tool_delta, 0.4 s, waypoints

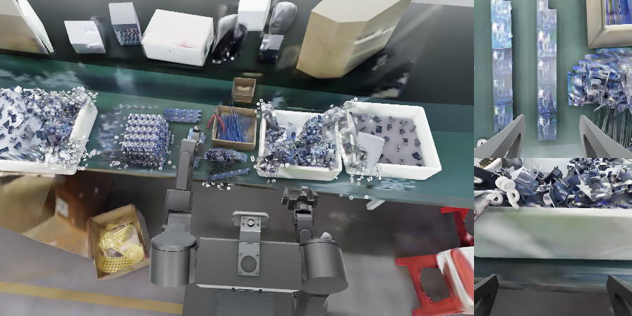R 286 1178 458, 5 37 93, 100 -1 -5, 99. L -171 1203 661, 6 92 38, 98 0 -18, 49. Camera 1291, 1 89 46, 100 -1 0

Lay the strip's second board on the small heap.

R498499500 L498494508500495500501
